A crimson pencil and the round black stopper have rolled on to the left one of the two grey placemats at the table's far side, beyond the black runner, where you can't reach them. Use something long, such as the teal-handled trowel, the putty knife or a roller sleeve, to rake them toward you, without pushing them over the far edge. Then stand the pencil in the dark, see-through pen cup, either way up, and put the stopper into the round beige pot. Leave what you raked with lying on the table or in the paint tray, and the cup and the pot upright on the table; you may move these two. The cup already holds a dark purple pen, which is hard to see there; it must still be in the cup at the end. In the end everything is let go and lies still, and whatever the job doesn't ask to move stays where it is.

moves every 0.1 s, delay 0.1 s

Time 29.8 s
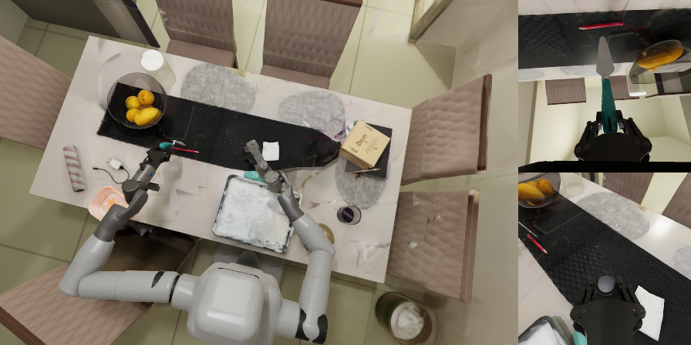C581 R488812331456557569584500554038e561771218 L405773322517560578402500521029e358732198

L501488504
L501490504
Re503496503 L501491503
Re503496503 L501491503
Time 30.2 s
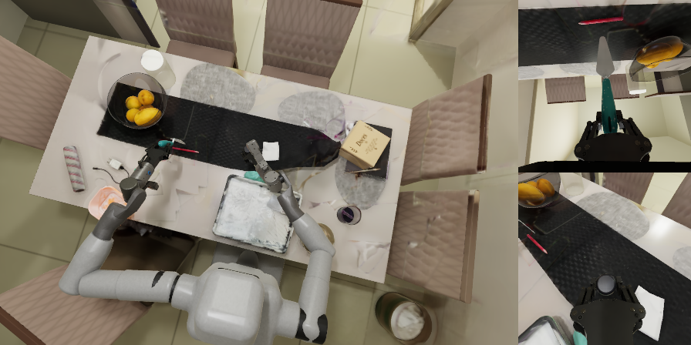C581 R487812331456557569585501553038e562771218 L406769324517560578402500521029e358731199

L501491503
L501491503
L500495502
L500498501
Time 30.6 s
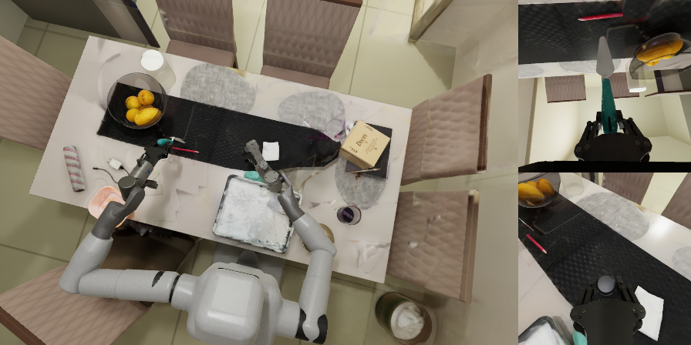C581 R488812331456557570584500554038e562770219 L406766324517560578402500521029e358731200

hold
hold
hold
hold
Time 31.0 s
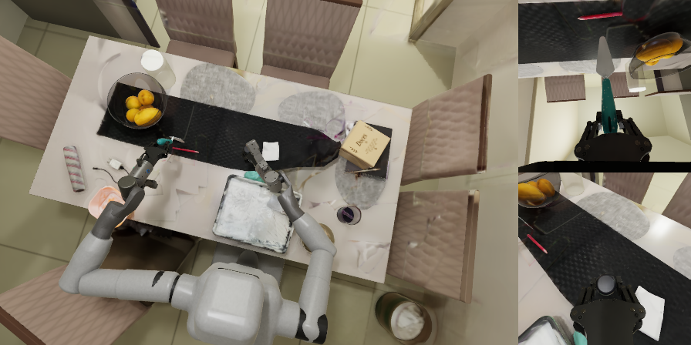C581 R488812331456557569584500554038e563770218 L406766324517560578402500521029e358731200

R509497488498500499490 L502499502498497496490
R518494477496499498490 L503498503496494493490
R522491473496499498490 L502497505496493492490
R513493484 L501497504498496495490
R512494483498500499490 L500498504498496495490
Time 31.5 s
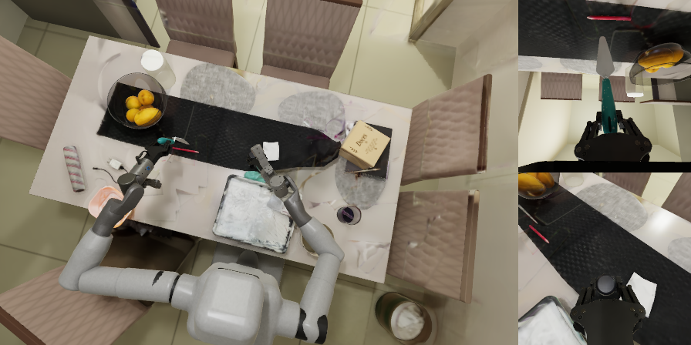C581 R495810323457561566584500554038e571770213 L407766325517562576401510513029e358730203

R518493475497500498490 L501499504496494492490
R523491473497500497490 L501499504496493492490
R513494483 L500499503498496495490
R513494483498500499490 L501499503497496495490
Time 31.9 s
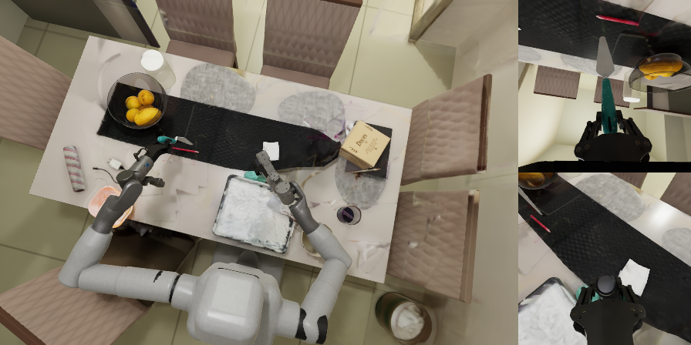C581 R501808314459565564584500554038e577770208 L407766326517565574402520505029e358729205

R518494476496500498490 L501500503495493492490
R523493473496500497490 L501499503496493492490
R513494484 L500499502498496495490
R513496483498500499490e517490490 L501500502498496495490
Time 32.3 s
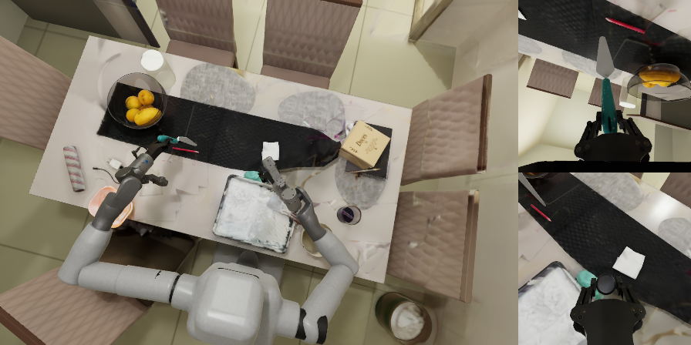C581 R509805305461570560584499554038e584769202 L407766327518567572405531496029e359728207

R519496476497500498490e523486486 L501501502496493492490
R525495474497499496490 L501502502495493492490
R514497483 L500501502497496496490
R514497483498500499490 L500501501497496495490
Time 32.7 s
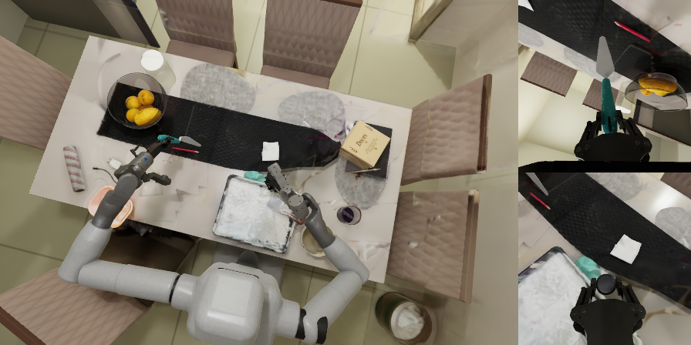C581 R515804297463573557584499555038e591765198 L408766328519569570409539487029e359728209

R519498476496500498490 L501503500496493492490
R524498473496500497490e524477482 L500503501496492491490
R514498484e520477491 L500502500497496495490
R517500484498500497490 L499503500497496495490
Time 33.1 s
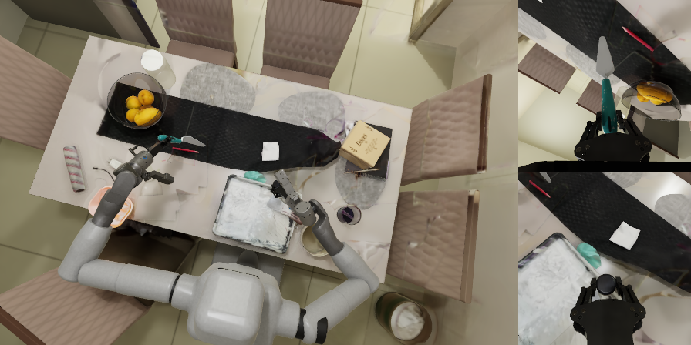C581 R522803288464577553584501555038e597760191 L408767328520570568415547477029e359727210

R520500476497499497490 L501504499496494492490
R524501472496500497490 L500505500495493492490
R515500483497500499490e513480488 L500504500497496496490
R515501483498500498490e513477488 L500504499497495495490
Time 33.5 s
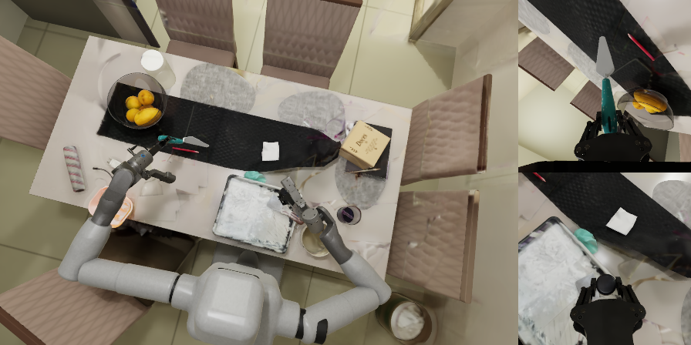C581 R530804278467580549583501555038e604752184 L409768328522572566422554468029e359727210

R521501477497499497490 L501506498495493492490
R524502473496499497490 L500507498495493492490
R515501484498500498490 L499504499497496495490
R514502483497500498490 L499505498497496495490
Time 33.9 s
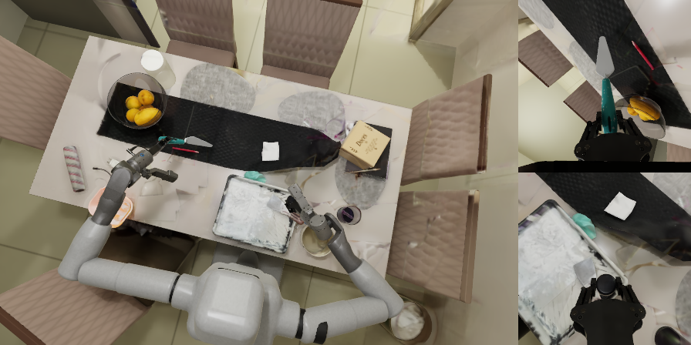C581 R538804270470584546583500556038e608743176 L409770327524573564431559458029e359727211

R519502476496500497490 L500507497495494492490
R525503472496500497490e508473475 L499509496494492491490
R514502482498500498490e505480485 L498506498497495495490
R516501483497500497490 L499506497497496495490
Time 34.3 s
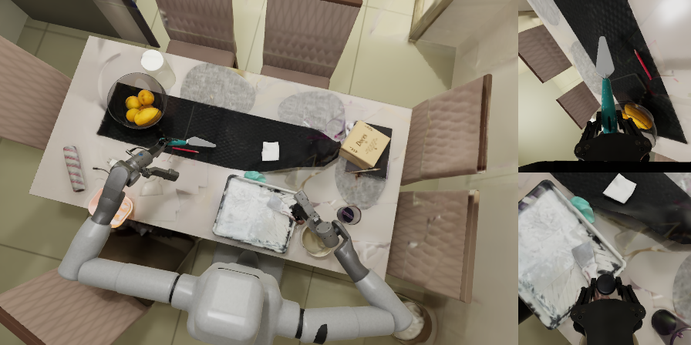C581 R546805261473587542583500555038e611735169 L409772326527574561441563449029e359727211

R519501477496499498490 L500507496496494492490
R526502473496500497490 L498509496495492492490
R515502483498500498490 L498506497497495495490
R514502482497500498490 L499507496497496495490
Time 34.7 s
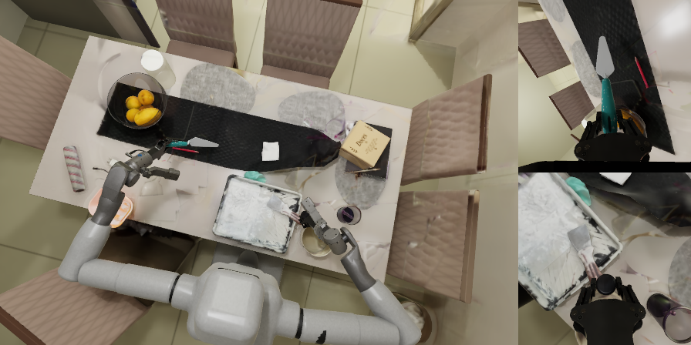C581 R554805253475589538583500556038e611728161 L409774325529575560452566442029e359727210

R519502475496499498490 L500509495495494492490
R525503472496500497490 L499510494494493491490
R515503482497501498490 L498507497497495495490
R514503482497500498490 L498507496497495495490
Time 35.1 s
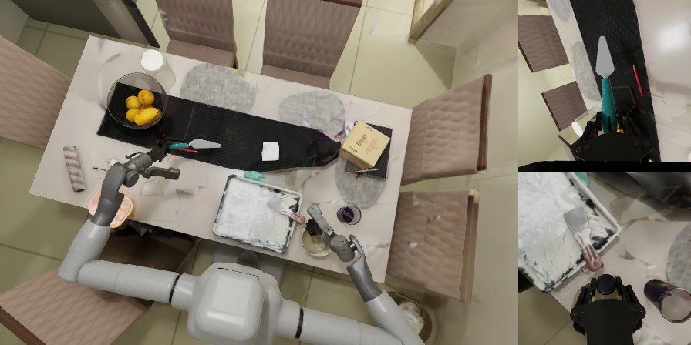C581 R561806244478592533583500556038e610721153 L409777323532575558464566434029e359728208

R519502475496499498490 L500509494496494492490
R525503471495500497490 L499511493495493491490
R515502482497500498490 L499508495496496495490
R504501493 L499511493496494493490
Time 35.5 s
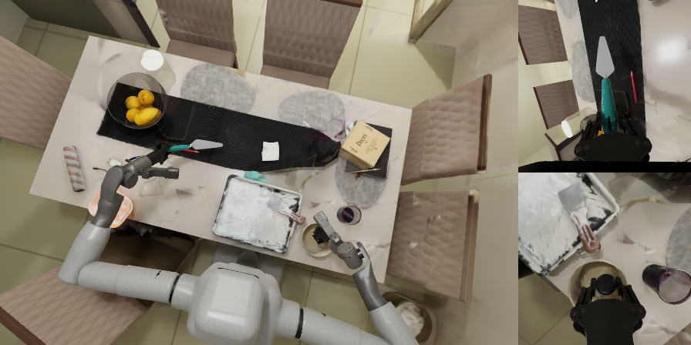C581 R569807235480594529582500557038e608715147 L409780321535575556476565428029e359729206

R499501498 L499515490494490488490
L498520486492489487490e498497490
L498520486492489487490e499496490
L497523484491490488490
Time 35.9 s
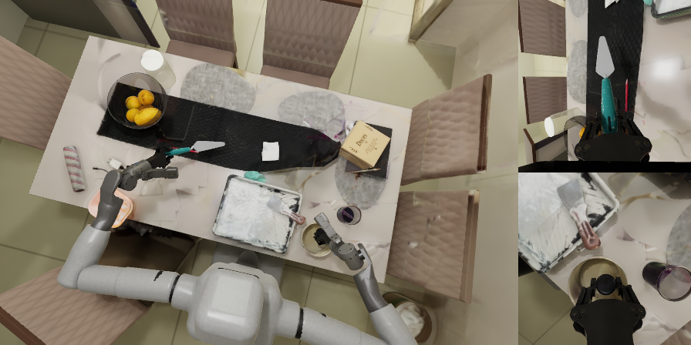C581 R569807235480594529582500557038e608714146 L409786317541573555499561420029e358729203

L497522484492489487490
L497522484492489487490
L497524482492489487490
L496525482492489487490
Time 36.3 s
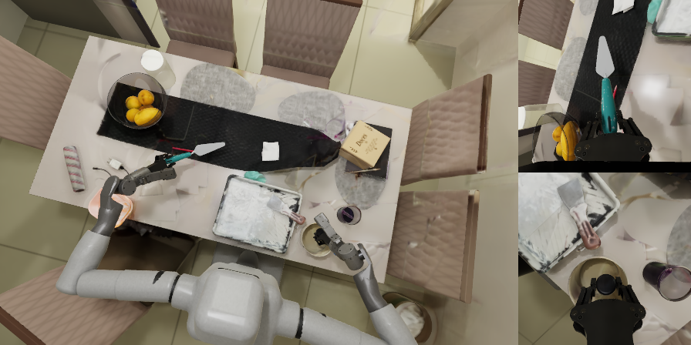C581 R568807235480594529582500557038e608714146 L408793311546571554521551416029e358729199

L496526480492489487490
L496526480492489487490
L497527478492490486490
L497528478492490486490
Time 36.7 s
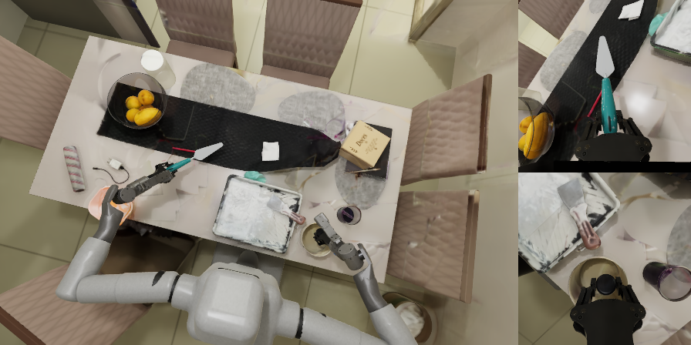C581 R568807235480594529582500557038e608714146 L407803304551567554543535417029e358729194

L495529477492489487490e500493494
L495529476492489487490e500491496
L494532474491489488490
L495521484494494493490
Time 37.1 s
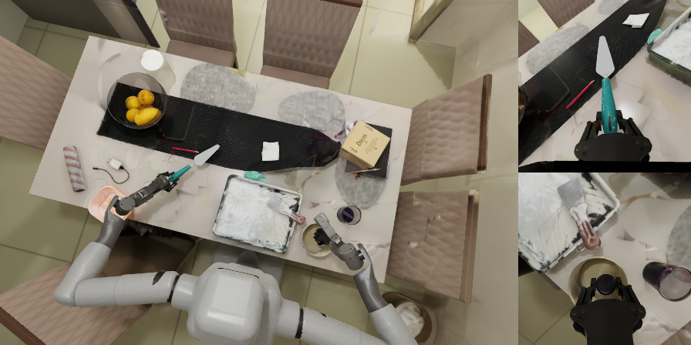C581 R568807235480594529582500557038e608714146 L406815294555562556563513423029e358728192

L496521485496495494490
L497524485496493492490
L497526483495494493490e499491516
L497522490497498497490e500490523
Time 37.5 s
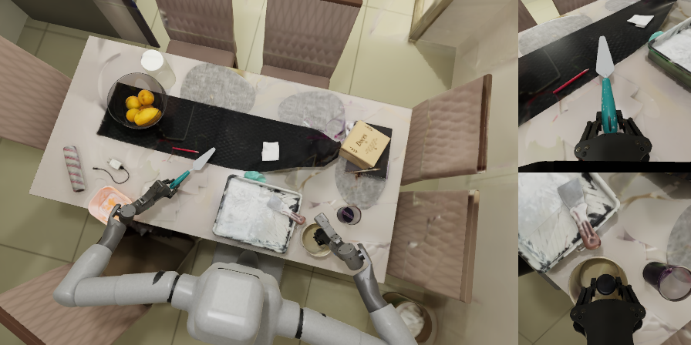C581 R568807235480594529582500557038e608714146 L404823289557558558570503429029e358727194

L497523491
L497519494
L498515495499499499490
L498512497e502497517
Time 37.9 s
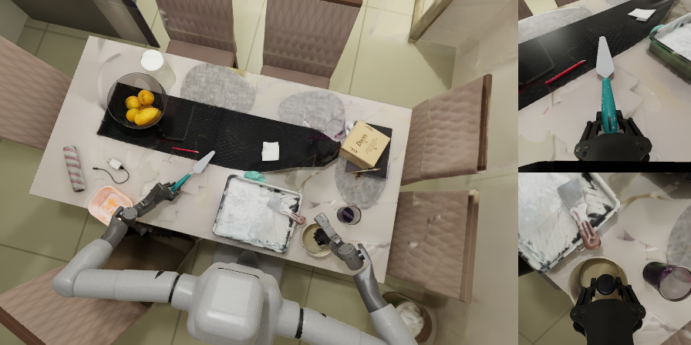C581 R568807235480594529582500557038e608714146 L403829287557559557570502429029e358726200

L499508498e501496514
L500507497
L500507498
L500508500
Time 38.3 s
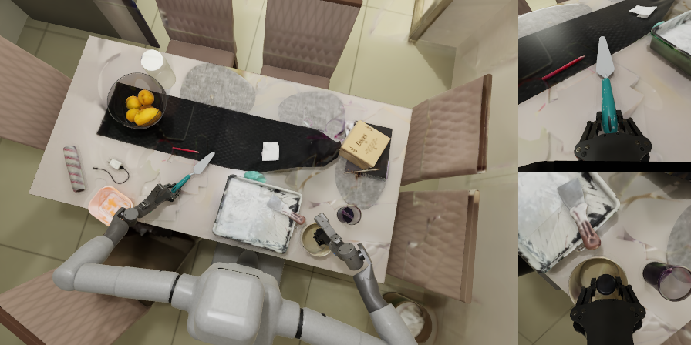C581 R568807235480594529582500557038e608714146 L403833287557559557570501429029e358725206

L500508499
L499508499
L499506498
L499504497
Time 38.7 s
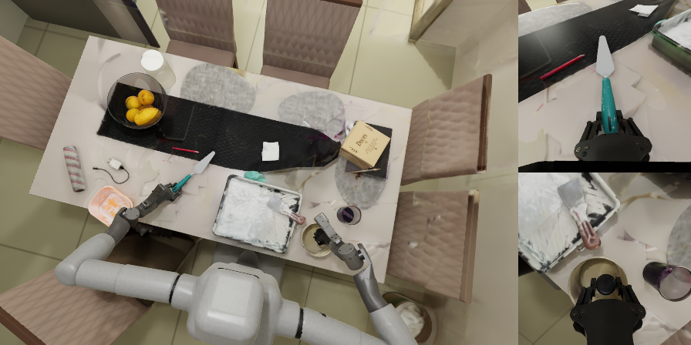C581 R568807235480594529582500557038e608714146 L403835287557559557570501429029e359726208

L499503497
L499502498
L499502498
L499502498
L499502498
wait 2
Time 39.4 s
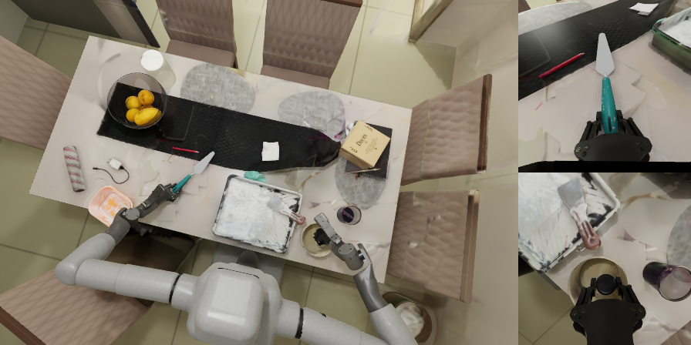C581 R568807235480594529582500557038e608714147 L403836287557559557570501429029e359726209

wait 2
R498513494 L500500500500500500524
R497527487 L500500500500500500524
R496529483 L500500500500500500520
R496530488
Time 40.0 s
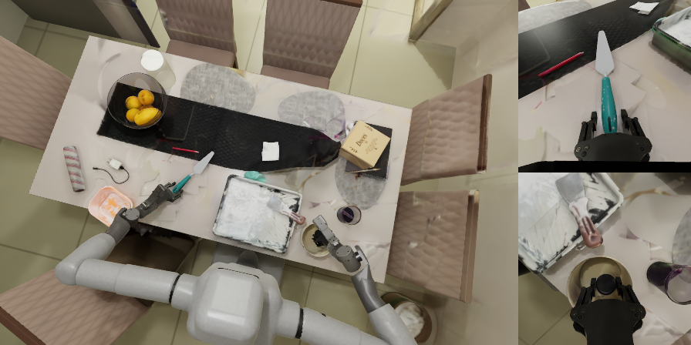C581 R568813232480594529582500557038e608715147 L403836287557559557570501429049e359726209

R497534493
R498527495
R499523496
R500523498
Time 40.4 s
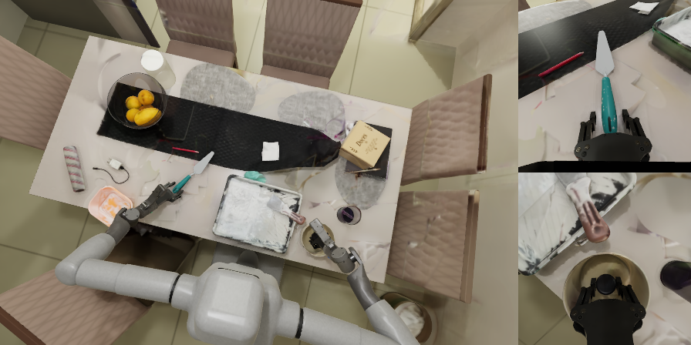C581 R567825229480594529582500557038e609718150 L403836287557559557570501429052e359726208

R500520498 L500485501
R500515499 L500470502500501501500
R501513500 L501460506e497484471
R501509500 L502471506501501500500e499488485
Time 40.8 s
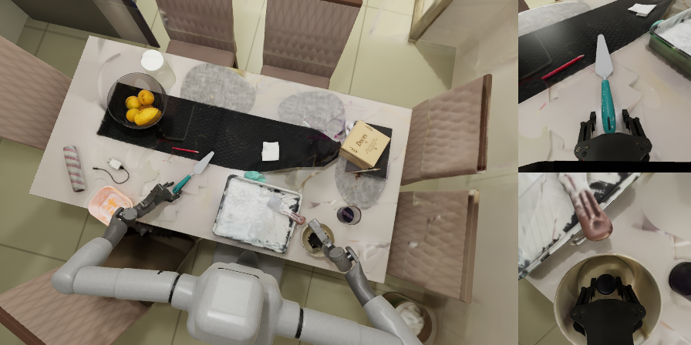C581 R566832229480594529582500557038e610722153 L403827287557560556570501429052e358724202

R501504500 L501480511499506506500
L499478520497510512500
L501479520500507507500
R501500501500501500515 L501485521500507507500
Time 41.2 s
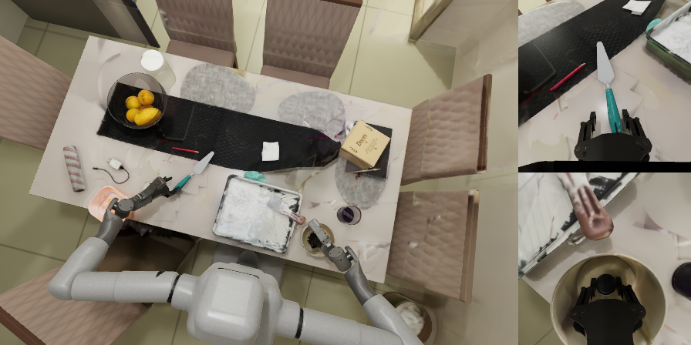C581 R566833229480594528582500557038e610722153 L403819292555567549562506422052e358722200

R500500500500500500515 L499492522497511512500
R500500500500500500512 L500488532498513513500
L500489532498512513500
L500492532498512513500
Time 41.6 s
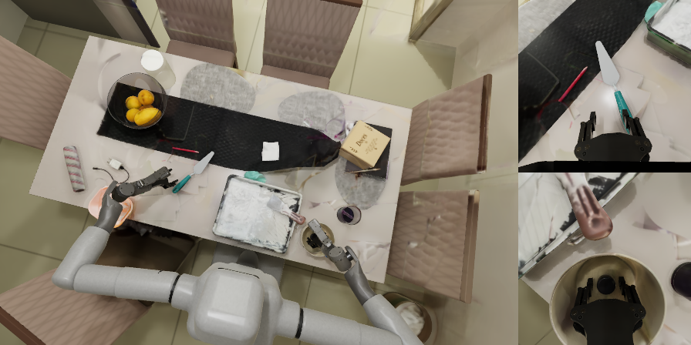C581 R567833229480594529582500557051e610722153 L402817301548580535546511412052e359725208

L501494531498512513500
R500485501 L500497528498510511500
R501470501 L501498525498509510500
R502464504 L500500521498508509500
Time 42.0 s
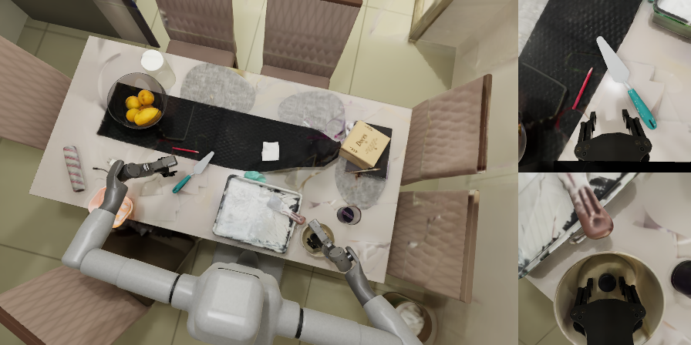C581 R566830228480594528582501557051e610721152 L401817310539588525530514406052e362728220

R503464507 L501501521499508508478
R504463510 L499503522498508509478
R505465511 L500503521498508509486
R506466513 L501504521498509509500
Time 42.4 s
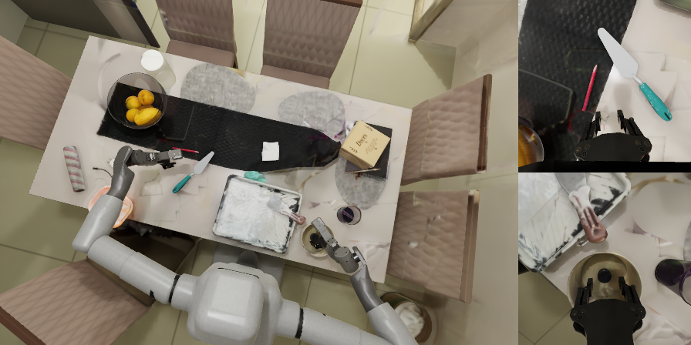C581 R568816230480594527582501557051e608715147 L401818319529594518517514402032e368730231

R507465515 L499506521498509509500
R507466516 L500505521498508508500e521508526
R505480511 L499508522497509510500e526509528
R503493505 L501511522497510510500
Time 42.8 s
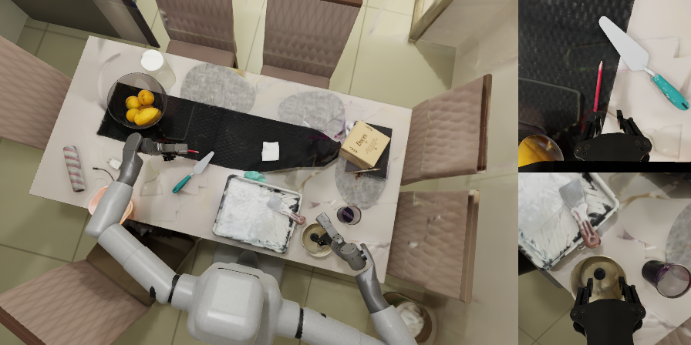C581 R569804235480594528582501557051e607713146 L400821327518598512502511401030e376732243

L501509517498507508500
L499510510499505506500
L498511507499504505500
L499511505499504504500
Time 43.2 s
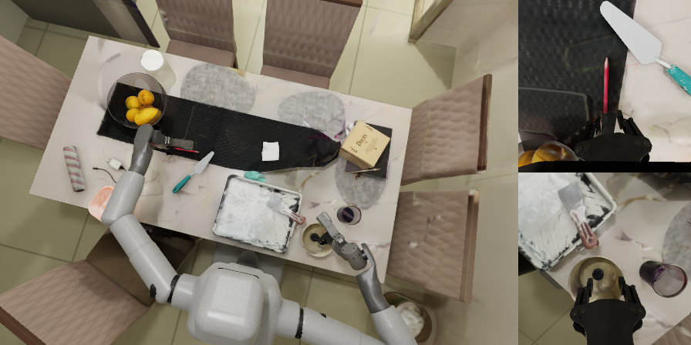C581 R570803235480594528582501557051e607713145 L400825333508599508490508401030e386734252

Re500495502 L499510503499503504500
Re500495502 L499508502499502503500
L500507503499502502500
L499507503499502503500e511498508
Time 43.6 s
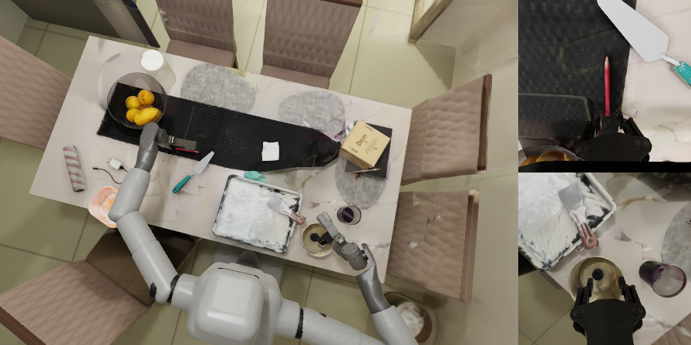C581 R570803235480594528582501557051e607712146 L400829335504600506487507401030e390736255

L499508502499503503500e511498507
L497505503500503503500
L498502502
hold
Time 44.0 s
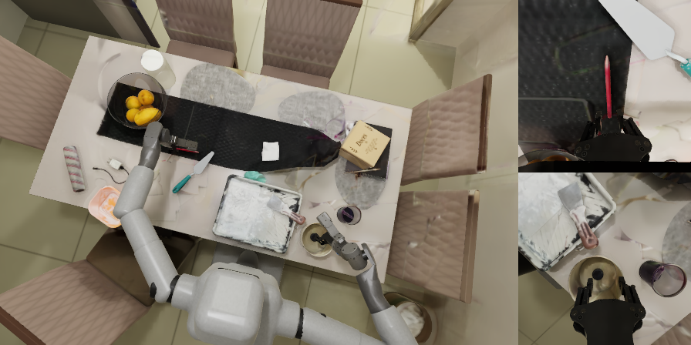C581 R570803235480594528582500557051e607712146 L400831336501600505484505401030e393736257

hold
hold
L503511499500501500493
L505521498500501500493
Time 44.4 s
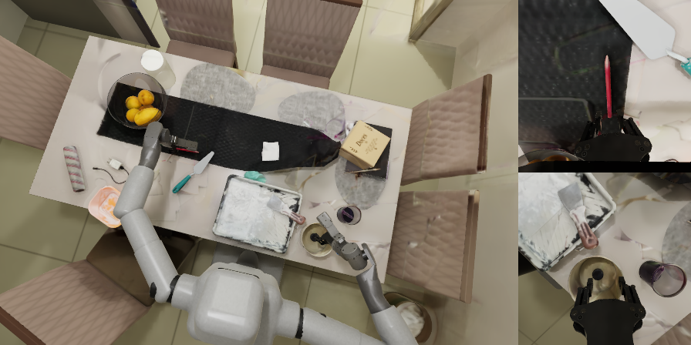C581 R570803235480594528582500557051e607712146 L400832336501600506483506402029e394736257

L504521497
L501515498
L500507500
L500502500
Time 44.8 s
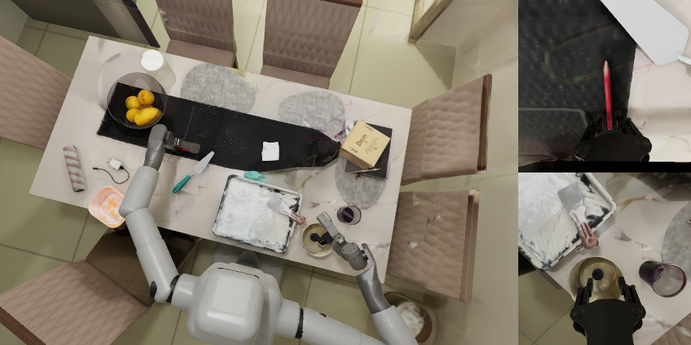C581 R570803235480594528582500557051e607712146 L401838335500600505483505402024e396739257

L500502500500500500477
L500503499500500500477
L501502499500500500488
L501501500500500500492
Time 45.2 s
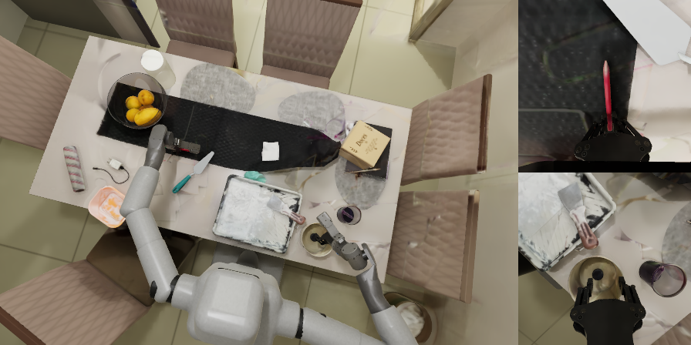C581 R570803235480594528582500557051e607712146 L401839335500600506483506402009e396739257

L500484500499500500492
L500466499499500500492
L500455503
L500455502
